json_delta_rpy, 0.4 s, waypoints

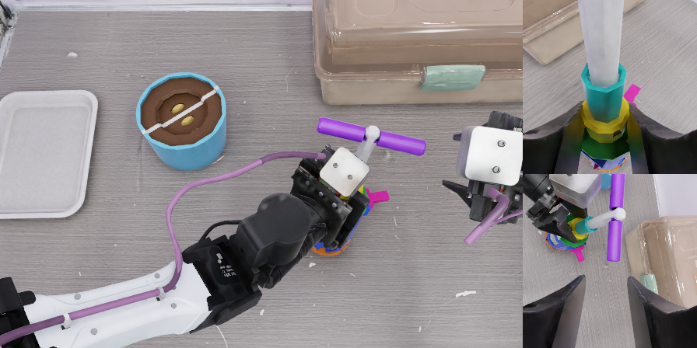R 260 -171 332, 44 75 -49, 85 -17 49, 45. L 302 -74 168, 73 -64 -24, -66 -75 -3, 42. Camera 0 8 856, 42 4 -90, 2 -100 -4

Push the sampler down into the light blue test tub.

{"right": {"position": {"x": 0.1, "y": -0.2, "z": -0.5}, "rotation": {"roll": 0.4, "pitch": -0.2, "yaw": 0.4}, "grip": 0.51}, "left": {"position": {"x": 4.9, "y": -6.6, "z": 42.3}, "rotation": {"roll": -6.3, "pitch": -4.3, "yaw": 0.3}, "grip": 0.31}}
